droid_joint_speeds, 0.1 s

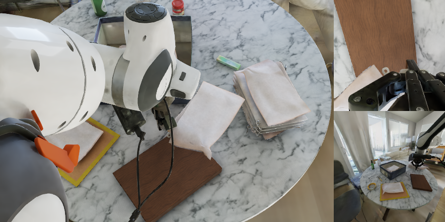R joints -26 -8 13 -148 4 139 45, 418 -95 156, -3 3 -100, 88 47 -2, 1. Camera -10 -192 869, 55 10 -83, 5 -99 -9

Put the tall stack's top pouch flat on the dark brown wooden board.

[0.09, -0.06, 0.20, -0.18, 0.09, 0.12, 0.62, 1.00]
